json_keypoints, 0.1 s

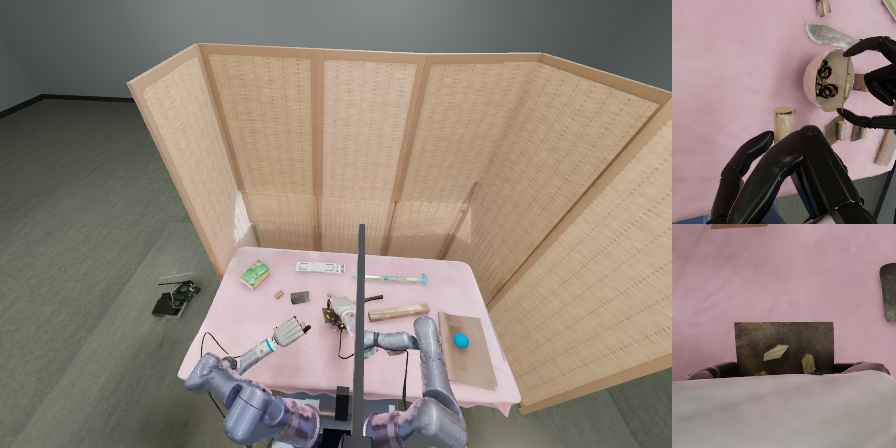R 418 69 103, -17 51 -84, 95 32 0, 74, tips -13 82 129, -22 142 139, -28 80 91, -40 81 72, -56 80 65. L 339 179 126, 22 -54 -81, 28 -76 59, 20, tips 28 95 108, 52 117 129, 42 81 77, 52 80 59, 66 80 48. Camera -103 27 1233, 69 4 -72, 8 -100 2
{"right": {"points": [439.0, 7.0, 203.8, 373.7, 53.8, 103.1, 462.4, 83.6, 102.9], "thumb": [-13.3, 81.6, 129.3], "index": [-22.5, 142.3, 139.1], "middle": [-28.5, 79.5, 90.5], "ring": [-39.8, 81.1, 72.2], "little": [-56.5, 79.7, 65.4]}, "left": {"points": [313.0, 244.4, 223.5, 344.8, 164.2, 137.8, 333.5, 194.3, 114.6], "thumb": [28.1, 95.4, 108.1], "index": [51.6, 116.9, 128.6], "middle": [41.8, 81.3, 76.6], "ring": [51.7, 80.1, 58.8], "little": [65.8, 80.4, 48.1]}}

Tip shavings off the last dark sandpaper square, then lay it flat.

{"right": {"points": [448.6, -15.7, 191.3, 384.9, 53.0, 107.0, 458.0, 77.5, 107.0], "thumb": [-13.3, 81.4, 129.5], "index": [-22.4, 142.6, 139.0], "middle": [-28.5, 79.5, 90.6], "ring": [-39.8, 81.1, 72.1]}, "left": {"points": [313.2, 244.4, 223.6, 342.1, 171.7, 132.1, 336.4, 186.9, 120.4], "thumb": [28.2, 95.3, 108.3], "middle": [41.7, 81.3, 76.5]}}
